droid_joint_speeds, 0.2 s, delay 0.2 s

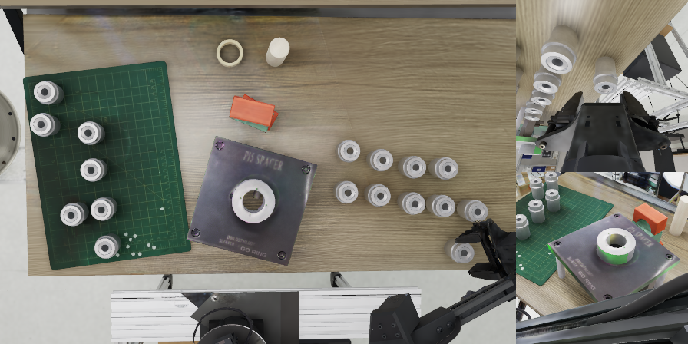R joints -68 49 -38 1 111 -3, 148 -353 71, -21 47 -86, -91 -41 0, 44. Camera 311 2 866, -5 -5 -100, -1 -100 5

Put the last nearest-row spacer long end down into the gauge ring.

[-0.03, -0.01, 0.32, -0.02, -0.33, -0.04, 0.13]
